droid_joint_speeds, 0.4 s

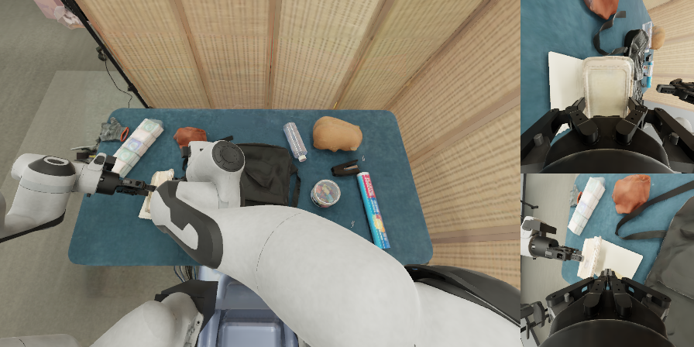R joints 18 14 31 -127 39 160 -49, 411 233 186, 5 52 -85, 29 -82 -49, 1. L joints 47 19 -8 -129 -38 109 17, 400 395 105, 3 -76 -65, 1 -65 76, 85. Camera 224 -11 835, 36 2 -93, 8 -100 1

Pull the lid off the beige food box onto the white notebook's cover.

[-0.54, 0.48, 0.61, 0.17, 0.85, 0.14, -1.46, 1.00, -0.01, 0.06, 0.00, 0.01, 0.00, 0.04, 0.01, 0.00]
